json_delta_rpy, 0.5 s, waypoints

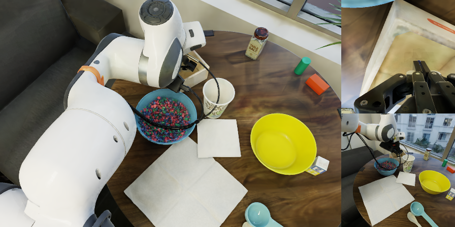R 778 257 41, 34 6 -94, -15 99 1, 5. Camera 353 -57 742, 35 29 -89, 65 -76 1

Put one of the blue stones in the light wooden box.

{"arm": {"position": {"x": 5.1, "y": 2.0, "z": -11.1}, "rotation": {"roll": -0.4, "pitch": 0.1, "yaw": -0.2}, "grip": 0.00}}
